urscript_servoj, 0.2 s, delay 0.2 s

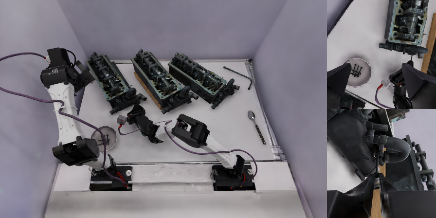R joints 65 144 85 57 32 -70, 363 201 72, 83 55 -5, 22 -26 94, 10. L joints 17 85 106 -73 -5 -25, 318 404 311, 55 26 -80, 63 -75 19, 86. Camera -169 40 963, 49 0 -87, -1 -100 -1
servoj([1.1367, 2.5213, 1.4845, 0.9934, 0.5554, -1.2178]) # right
rq_move(227) # right
servoj([0.2981, 1.4914, 1.8442, -1.2730, -0.0797, -0.4284]) # left
rq_move(2) # left

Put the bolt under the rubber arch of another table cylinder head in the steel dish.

servoj([1.2404, 2.4605, 1.4669, 0.9586, 0.6786, -1.0701]) # right
rq_move(255) # right
